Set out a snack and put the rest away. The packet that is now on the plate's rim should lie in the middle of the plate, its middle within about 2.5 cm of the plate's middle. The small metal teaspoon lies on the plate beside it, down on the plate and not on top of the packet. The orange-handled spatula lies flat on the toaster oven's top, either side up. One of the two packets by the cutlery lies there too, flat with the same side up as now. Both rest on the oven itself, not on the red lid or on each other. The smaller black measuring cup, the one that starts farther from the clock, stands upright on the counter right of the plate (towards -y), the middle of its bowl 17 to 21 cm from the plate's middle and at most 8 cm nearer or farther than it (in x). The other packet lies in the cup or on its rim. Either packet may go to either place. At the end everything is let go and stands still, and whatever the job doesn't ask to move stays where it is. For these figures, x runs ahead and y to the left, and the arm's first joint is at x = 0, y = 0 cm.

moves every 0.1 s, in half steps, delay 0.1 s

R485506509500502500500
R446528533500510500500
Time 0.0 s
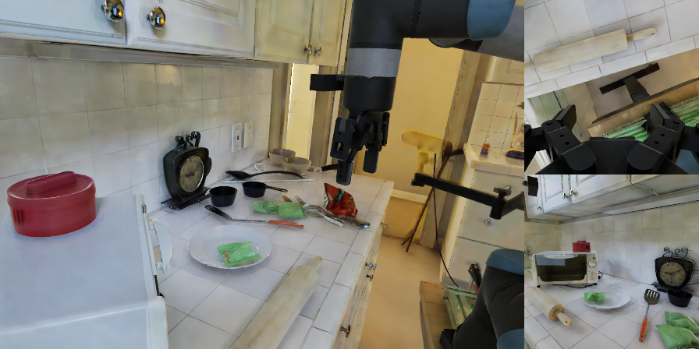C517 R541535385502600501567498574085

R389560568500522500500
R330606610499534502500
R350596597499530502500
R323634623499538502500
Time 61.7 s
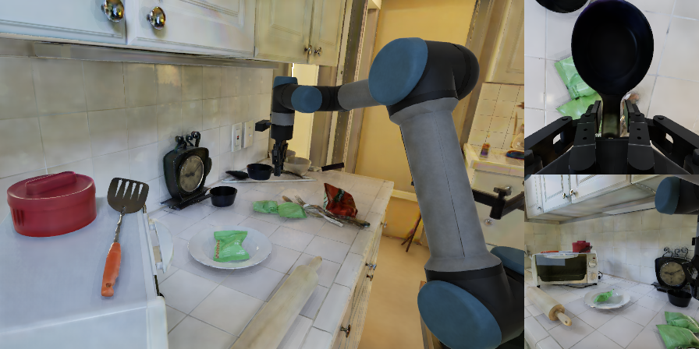C517 R513578519500600500529500596027

R342528251500494500490
R369526283
R390524299
R431518362
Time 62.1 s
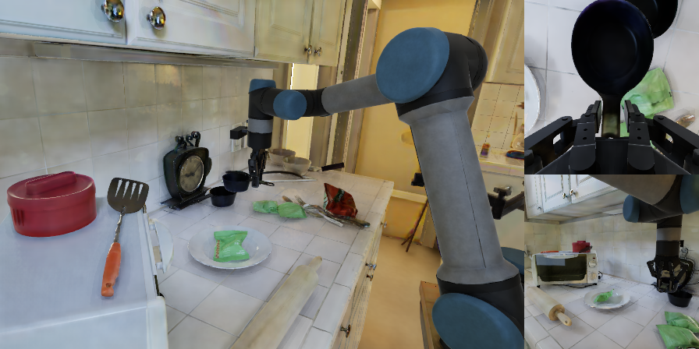C517 R496581494500600500527500596027

R459512413
R478510449
R491508473
R495506486
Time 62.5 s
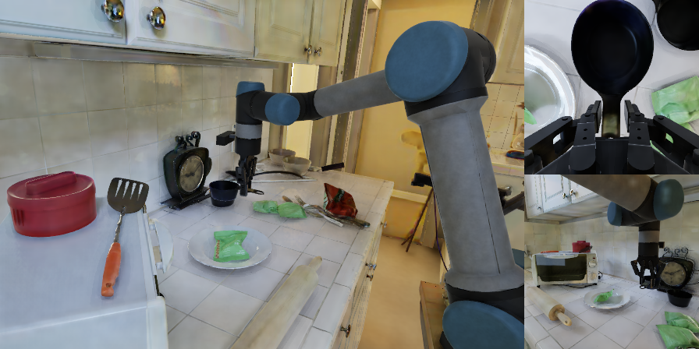C517 R491582484500600500526500597027

R498506491
R499504496
R501504498
hold
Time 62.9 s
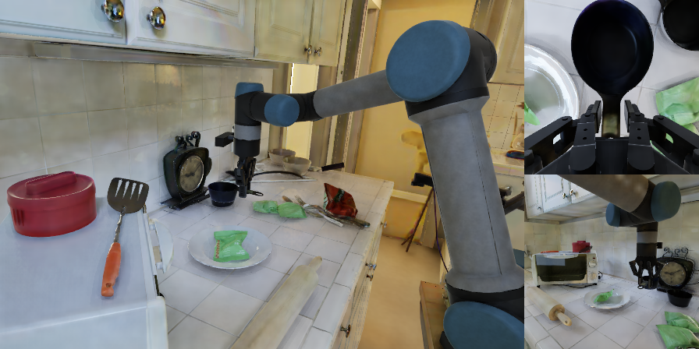C517 R491582483500600500526500597027

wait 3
R501512502
R501524502
R501534502
R501544502
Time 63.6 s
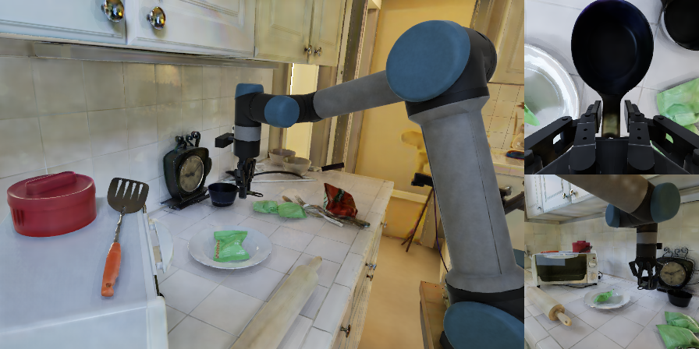C517 R491583483500600500526500597027

R502550501
R502554501
R502556501
R501556502
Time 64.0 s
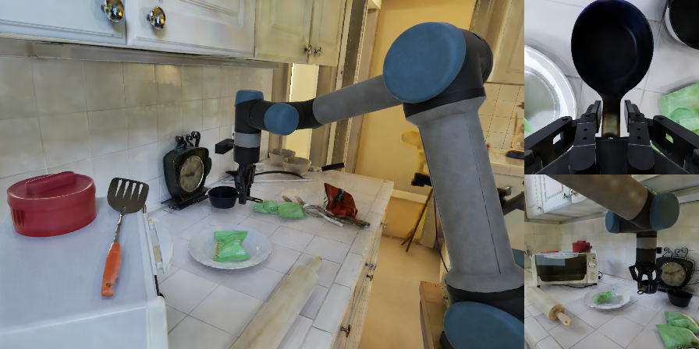C517 R491588483500600500526500597027

R501548502
R499542502
R502538501
R502536501
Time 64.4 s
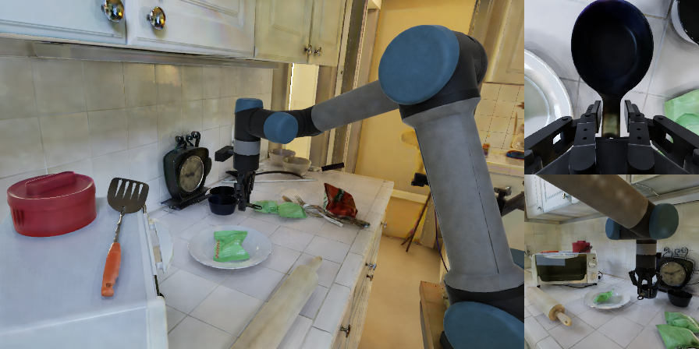C517 R491593483500600500526500597027

R502534501
R502532501
R502530501
R502526501
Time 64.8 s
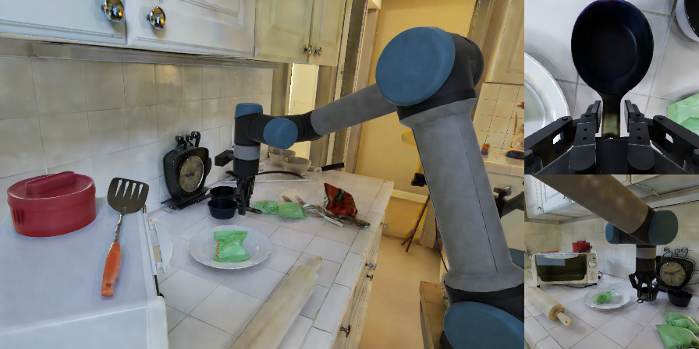C517 R491596483500600500526500597027

R502522501
R501516502
R501514502
R501510502498500499516
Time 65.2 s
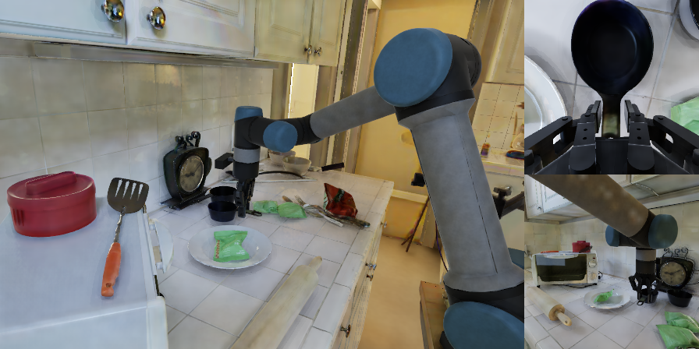C517 R491598483500600500526500597027

R502510501498500499516
R502508501498500499516
R500506500500500500516
R500502500500500500513
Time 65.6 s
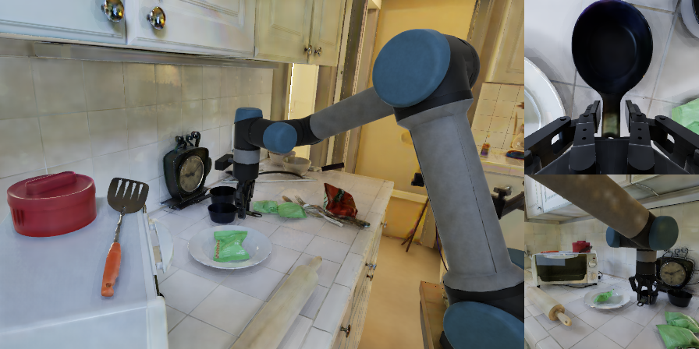C517 R491599483500600500526500597043

hold
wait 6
R500486500
R500474500
R500462500
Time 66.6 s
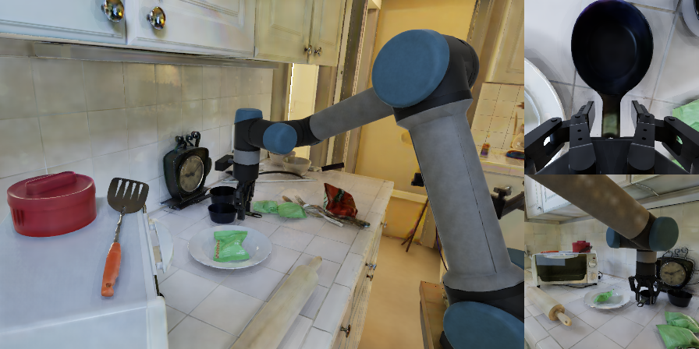C517 R491599483500600500526500597043

R499460502
R498454501500500500509
R498452501502500501509
R497456503502500501509
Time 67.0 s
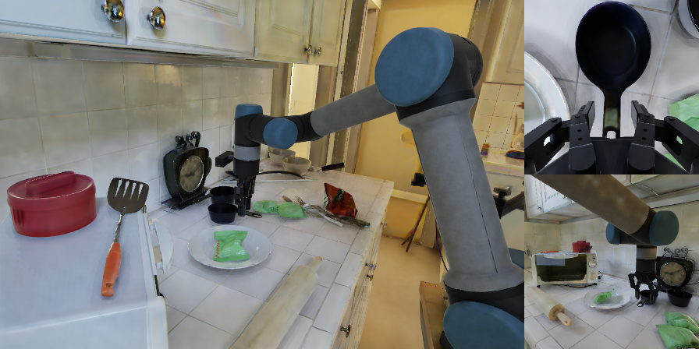C517 R491595483500600499526501597043

R497454503502500501526
R497452503502500501519
R498450501502500501534
R498446501500500500534
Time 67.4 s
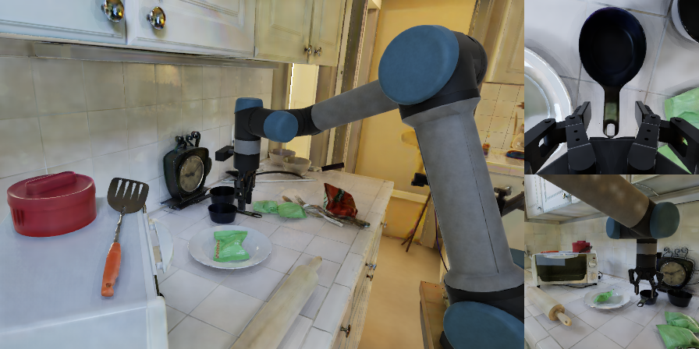C517 R491591483500600500526500597063

R498456501500500500522
R496466501500500500517
R496476501502500501505
R496484501
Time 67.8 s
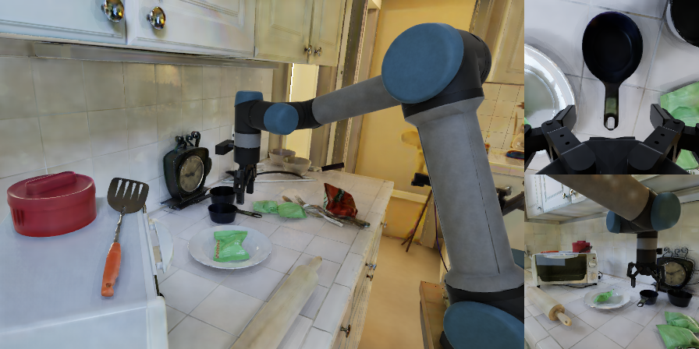C517 R491587483501600499526501597085

R496488501
R496488501
R496490501
R498492501
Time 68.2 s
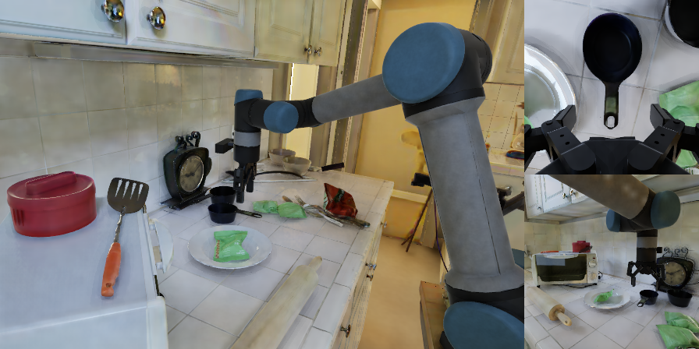C517 R491586483501600500526500597085

R498496499
hold
hold
hold
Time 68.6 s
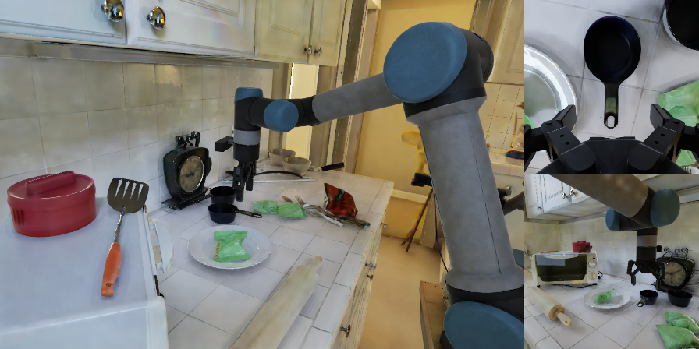C517 R491585483500600500526500597085

hold
R507502506498498499500
R522504518498492499500
R546504537498484499500
R575506559500476500500
R604508577500466500500
R627512589500460500500
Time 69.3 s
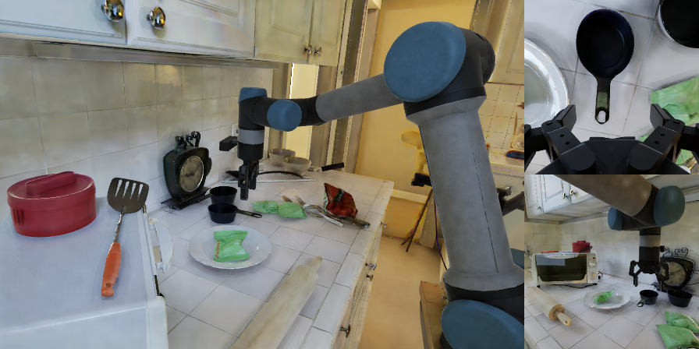C517 R496585488500600500519500598085

R644512596500454500500
R655514595498452499500
R655514588498452499500
R646514576498456499500
